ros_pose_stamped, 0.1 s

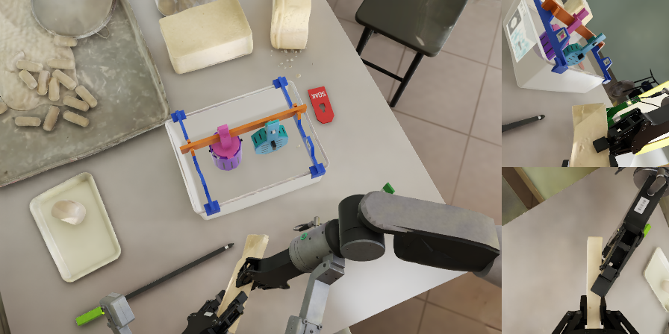R 268 0 99, 6 65 -76, 54 62 57, 13. L 255 36 90, 44 -83 -34, -36 -51 78, 52. Camera 181 27 968, 30 -12 -94, -38 -93 0
right_pose: {position: {x: 0.2684, y: 0.0000, z: 0.0988}, orientation: {x: -0.273, y: -0.898, z: -0.338, w: 0.071}}
right_gripper: {position: 0.0132}
left_pose: {position: {x: 0.2552, y: 0.0364, z: 0.0904}, orientation: {x: 0.818, y: -0.045, z: 0.294, w: 0.492}}
left_gripper: {position: 0.0516}

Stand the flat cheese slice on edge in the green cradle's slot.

right_gripper: {position: 0.0092}
left_pose: {position: {x: 0.2550, y: 0.0363, z: 0.0902}, orientation: {x: 0.818, y: -0.048, z: 0.292, w: 0.493}}
left_gripper: {position: 0.0676}
